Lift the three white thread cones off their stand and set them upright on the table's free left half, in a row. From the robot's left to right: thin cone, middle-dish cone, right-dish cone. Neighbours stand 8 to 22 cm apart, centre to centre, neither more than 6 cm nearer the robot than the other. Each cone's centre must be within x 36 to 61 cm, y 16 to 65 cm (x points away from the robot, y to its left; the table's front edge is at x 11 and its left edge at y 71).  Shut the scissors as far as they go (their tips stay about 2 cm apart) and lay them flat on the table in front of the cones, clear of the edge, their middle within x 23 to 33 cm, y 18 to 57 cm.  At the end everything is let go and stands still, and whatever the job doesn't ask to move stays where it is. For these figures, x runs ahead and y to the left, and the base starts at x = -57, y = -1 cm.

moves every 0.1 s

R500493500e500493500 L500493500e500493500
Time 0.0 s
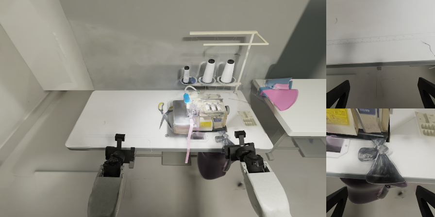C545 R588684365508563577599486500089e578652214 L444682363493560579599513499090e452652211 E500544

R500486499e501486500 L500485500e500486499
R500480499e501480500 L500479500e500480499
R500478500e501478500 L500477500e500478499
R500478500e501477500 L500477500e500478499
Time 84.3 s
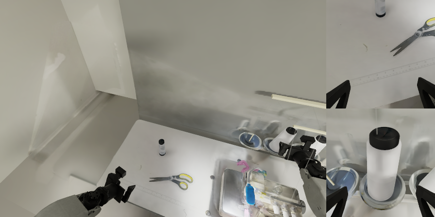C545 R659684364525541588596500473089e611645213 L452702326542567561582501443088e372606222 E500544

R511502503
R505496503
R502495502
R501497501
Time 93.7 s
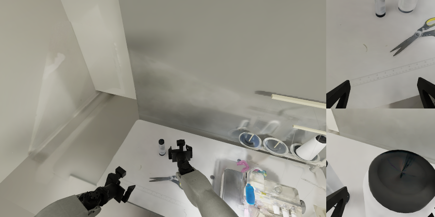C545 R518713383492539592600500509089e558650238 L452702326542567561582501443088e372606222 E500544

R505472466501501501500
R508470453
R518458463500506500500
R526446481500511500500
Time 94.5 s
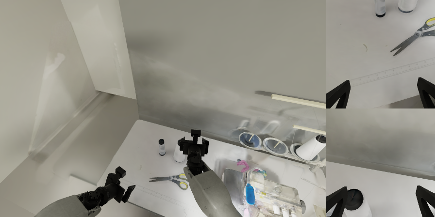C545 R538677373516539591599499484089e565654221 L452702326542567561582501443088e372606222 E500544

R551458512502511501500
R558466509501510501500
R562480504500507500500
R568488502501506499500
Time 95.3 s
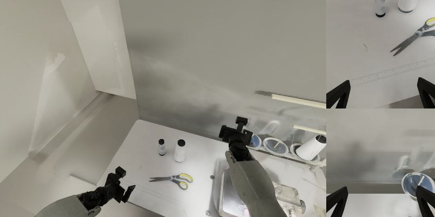C545 R589665377532538587594501465089e581653221 L452702326542567561582501443088e372606222 E500544

R569502493500503499500
R569502491500503499500
R568505486
R566509483499502500500
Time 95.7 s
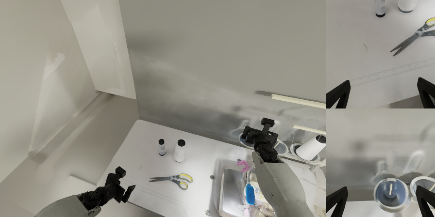C545 R617665373535537586592501462089e593651218 L452702326542567561582501443088e372606222 E500544

R566512478e523494482
R565512476e521493481
R563513474499502499500
R563514473
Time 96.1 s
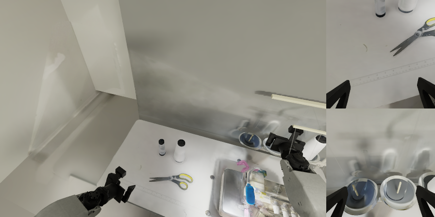C545 R643669365537537585592501460089e602649211 L452702326542567561582501443088e372606222 E500544

R563513474
R565512473499501500500
R567514475499502499500
R565516478
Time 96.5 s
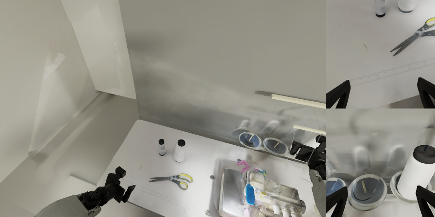C545 R669674355538537584591500458089e612645207 L452702326542567561582501443088e372606222 E500544

R557521485
R551523490
R538518496e508495513
R525511501e503497514
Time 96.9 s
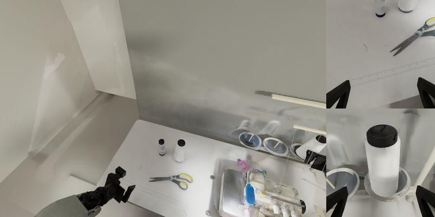C545 R688684350539539583591499458089e619641209 L452702326542567561582501443088e372606222 E500544

R511501504
R502499503
R498499501
hold
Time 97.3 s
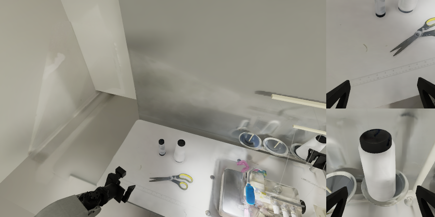C545 R689684352539538584591500458089e619641212 L452702326542567561582501443088e372606222 E500544

hold
R502504509501501500500
R505507518
R509510527
R511508532
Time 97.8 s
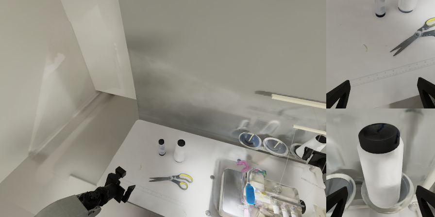C545 R690689358539538584591500458089e618641220 L452702326542567561582501443088e372606222 E500544

R514506532
R516503530
R514501524
R512501519
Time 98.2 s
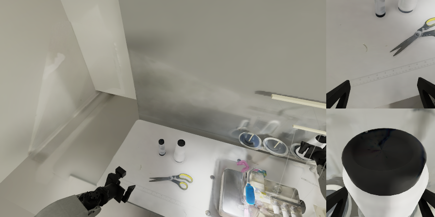C545 R695692369539537584591501458089e619638233 L452702326542567561582501443088e372606222 E500544

R506499511500500500460
R504499504500500500460
R502498500500500500460
R501498500500500500460
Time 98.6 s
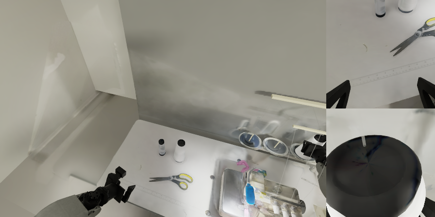C545 R696692371539537584591501458062e619637237 L452702326542567561582501443088e372606222 E500544

R501499499500500500460
R501498500500500500460
R501487500
R501477500
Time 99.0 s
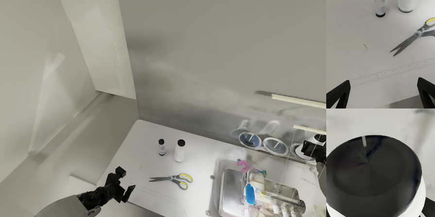C545 R696691371539538584591500458062e620637236 L452702326542567561582501443088e372606222 E500544

R500464500
R500457500
R500454501
R502455500
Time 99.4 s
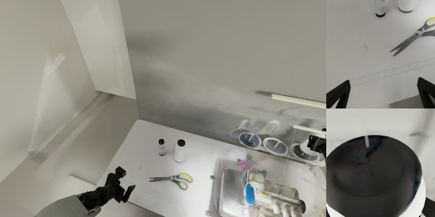C545 R695677370538540583591500458062e622637230 L452702326542567561582501443088e372606222 E500544

R502463500
R502470501
R502484500
R501491500
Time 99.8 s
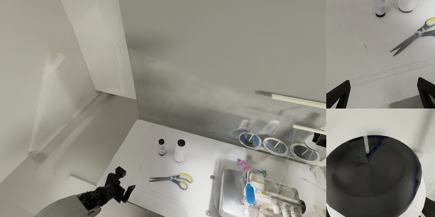C545 R695668371538539584591500458062e624637229 L452702326542567561582501443088e372606222 E500544

R502495500
R502496500
R502495500
R502495500
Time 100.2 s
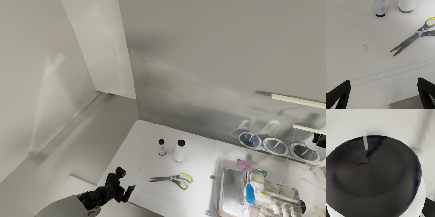C545 R695669370538539584591500458062e624637228 L452702326542567561582501443088e372606222 E500544

R502495500
R501496501
R501496501
R500498500
R500498501
R500498500
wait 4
R488499502
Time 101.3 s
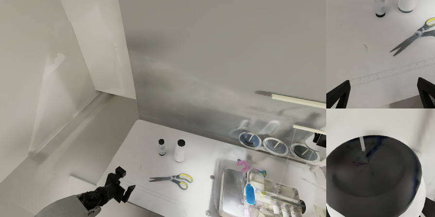C545 R696668370539538584591500458062e624637228 L452702326542567561582501443088e372606222 E500544

R476499504
R453500509500497501490
R437505511499495501490
R427506512499495501490
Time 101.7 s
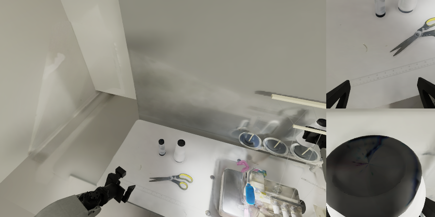C545 R679665374537537585592500460062e619640227 L452702326542567561582501443088e372606222 E500544

R426506510499496501490
R426504510500497501490
R428502511500497501490
R428499511500497501490
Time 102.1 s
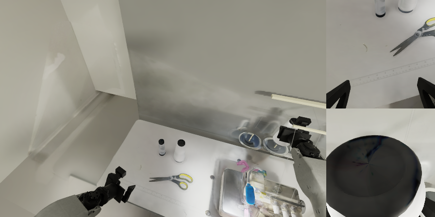C545 R651667378534538586593499464062e607646225 L452702326542567561582501443088e372606222 E500544

R427498511
R428496510e459512504
R427495510e456511506
R425494510
